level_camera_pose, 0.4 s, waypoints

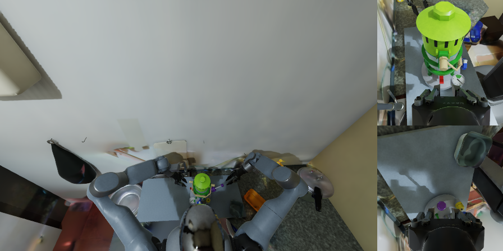R 297 1125 473, -63 74 -24, -5 -35 -93, 40. L -26 1082 439, 52 85 -11, -17 -3 -99, 28. Camera 1313, 0 72 70, 100 1 0
R574781368437574476495465407040 L493771360552585489483497401028

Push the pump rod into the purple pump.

R574781369437573476495465406040 L496781361552585492486500401028
